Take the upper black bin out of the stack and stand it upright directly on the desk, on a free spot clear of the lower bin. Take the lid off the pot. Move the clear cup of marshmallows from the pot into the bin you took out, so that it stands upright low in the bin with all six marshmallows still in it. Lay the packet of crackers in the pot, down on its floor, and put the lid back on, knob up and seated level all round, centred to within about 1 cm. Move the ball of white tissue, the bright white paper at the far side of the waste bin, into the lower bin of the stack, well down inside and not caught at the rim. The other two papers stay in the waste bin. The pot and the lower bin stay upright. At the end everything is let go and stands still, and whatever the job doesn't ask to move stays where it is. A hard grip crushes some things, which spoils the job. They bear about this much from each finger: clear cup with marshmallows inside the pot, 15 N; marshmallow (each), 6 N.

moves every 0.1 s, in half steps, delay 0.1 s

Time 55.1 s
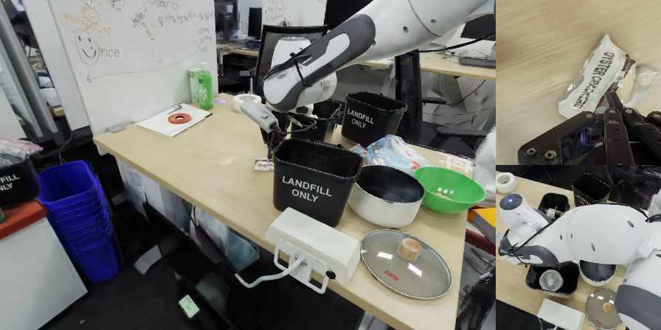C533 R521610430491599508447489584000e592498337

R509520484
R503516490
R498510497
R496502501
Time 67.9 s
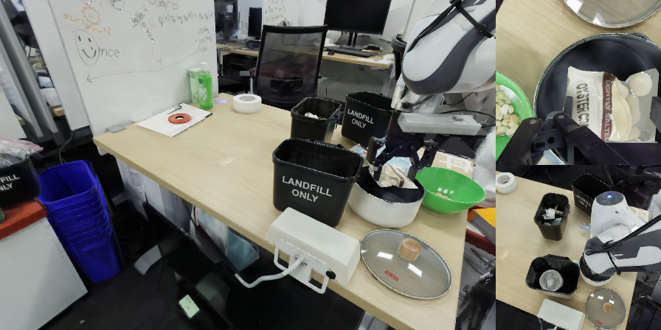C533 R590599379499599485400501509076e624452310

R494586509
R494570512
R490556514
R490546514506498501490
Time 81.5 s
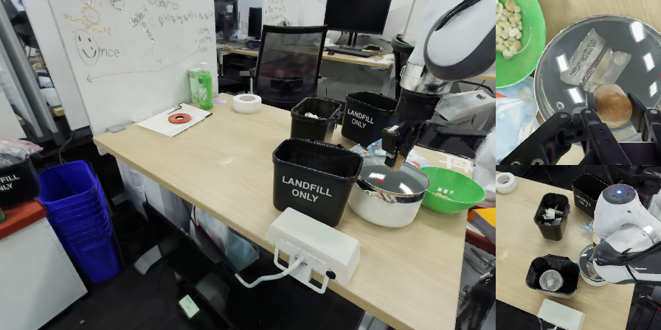C533 R590586383500600500411500454036e628447299

R503524493
R501514492
R501506492
R501504492
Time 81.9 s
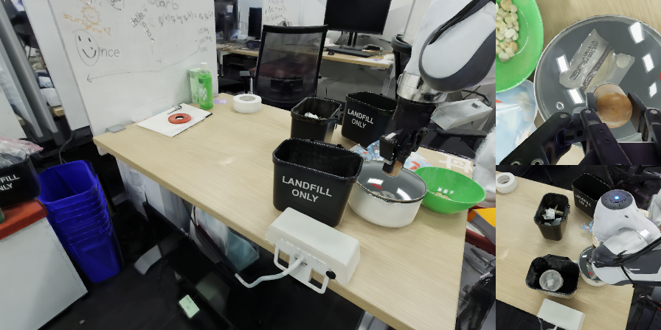C533 R590589383500600500411500454036e627447301

R501504492
R501504492
R501504492
R501504492
R501504492
R501502492
R501502492
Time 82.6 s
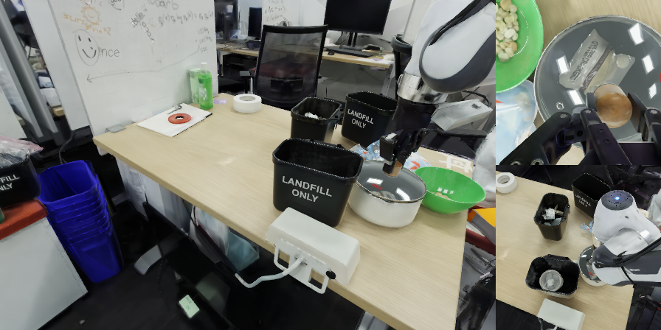C533 R590589383500600500411500454036e627447301

R501502492
R501502492
R503502493
R502500496
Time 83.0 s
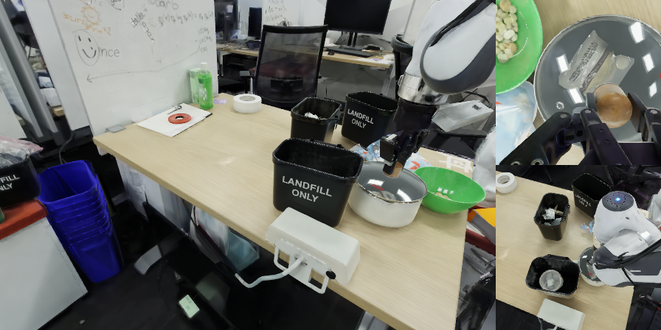C533 R590589382500600500411500454037e627447301

hold
hold
R500498500499500498523
R500498500499500498523
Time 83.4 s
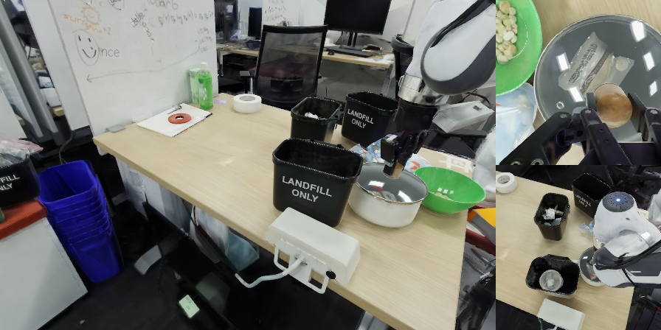C533 R590589382500600500411500454036e627447301

R500498500499500498523
R501498502500500500517
R500498503500500500508
hold
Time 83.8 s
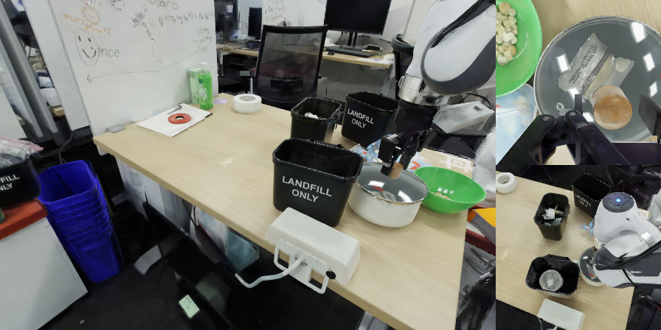C533 R590590381500600500411500454060e627447300

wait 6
R497474507
R495452511
R477438548502492503529
R459432585506484505529
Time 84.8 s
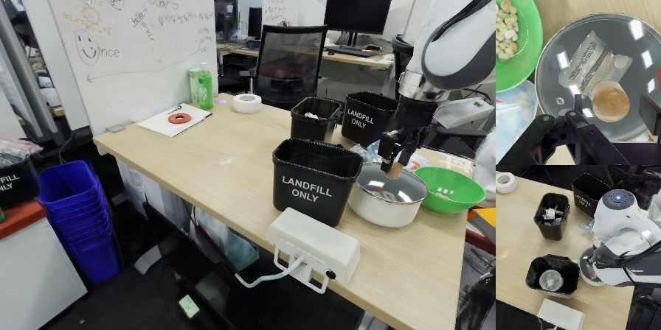C533 R589585383499600501412500453062e628447300

R441444624507476507527
R427458651509472509517
R422476667507470510509
R417490675507470510500
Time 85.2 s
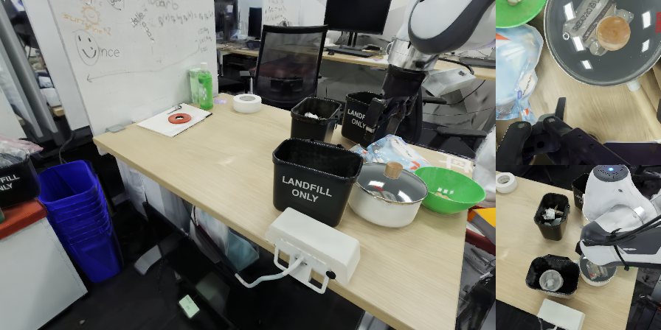C533 R580573401494599508419500442088e626449303

R415498679506470508500
R413498683507468510500
R410496682507468510500
R411494684507468510500
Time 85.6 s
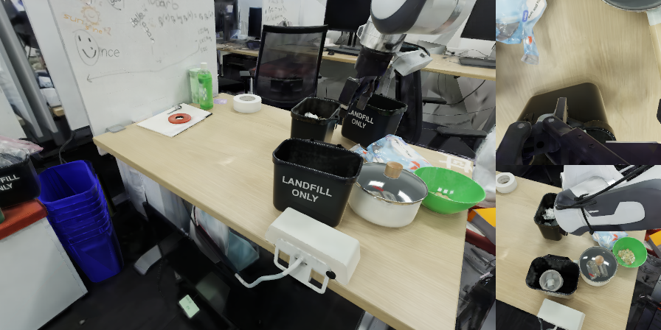C533 R568568424488598513429500430088e621456317

R412496681508466511500
R414498680509466513500
R425520658505472511500
R435540638504478509500
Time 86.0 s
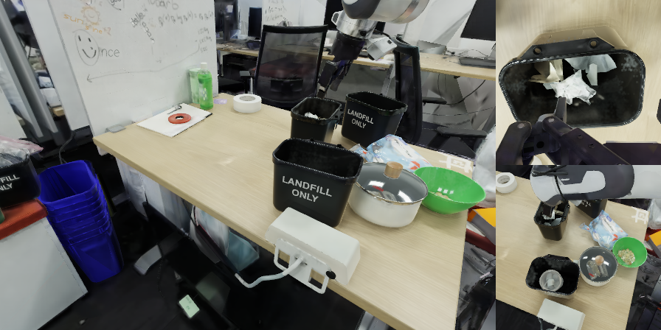C533 R557563447480597516441501419088e617468331

R453558601502486506500
R467568567499492506500
R480558541
R488540525
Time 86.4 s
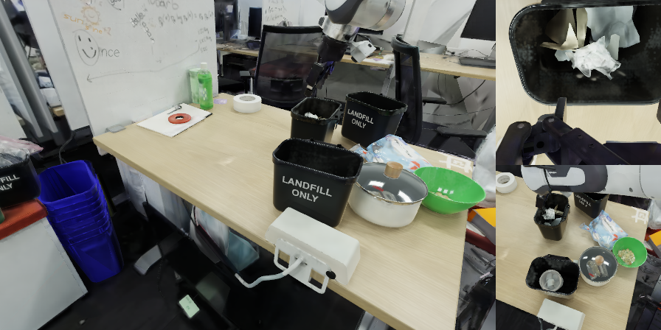C533 R552570458478596516445501416088e614479340

R493524517
R495516511
R496516508
R497520507
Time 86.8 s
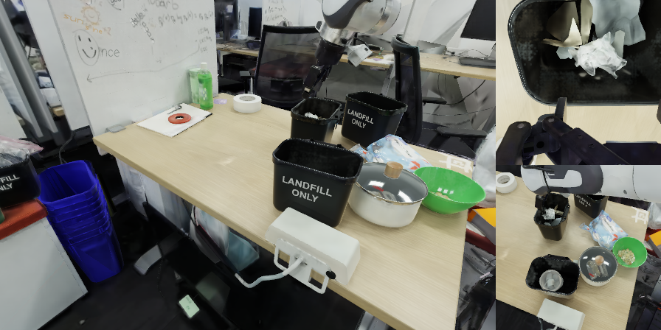C533 R551570459477596516445501416088e614482341

R497520507
R499516506
R498510504
hold
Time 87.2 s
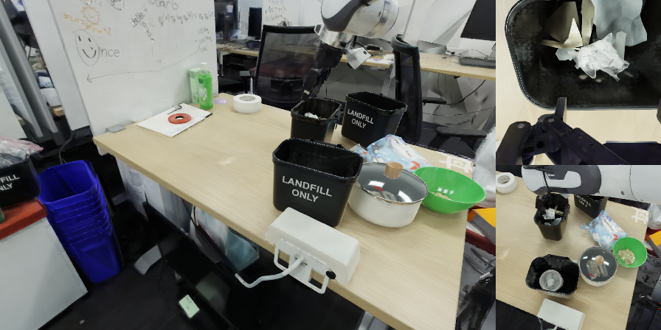C533 R551573460476596515446500416088e614484343

R497496500
R499494498
R500496497
R503498498
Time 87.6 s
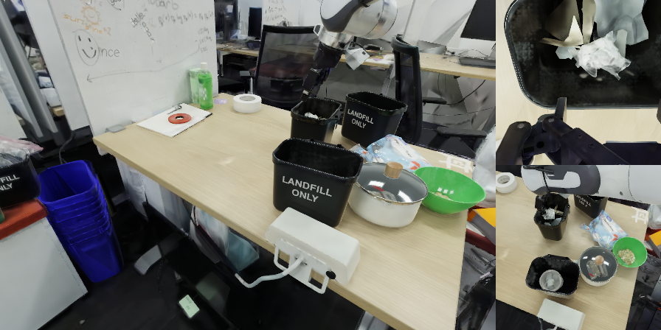C533 R551573460476596515446499416088e613485343

R502500496
R502500496
R502500496
R502500496
R502500496
R504520499500506497500
R507540503500510497500
R509562506500514497500
R510576510502516499500
R506582513504514499500
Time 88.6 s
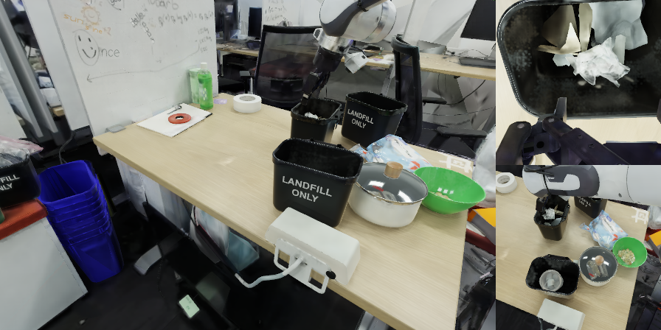C533 R552578459477596513444498417088e613486344

R505580511506510498500
R502566510506508498500
R501550509506506498500
R500530510507506500500
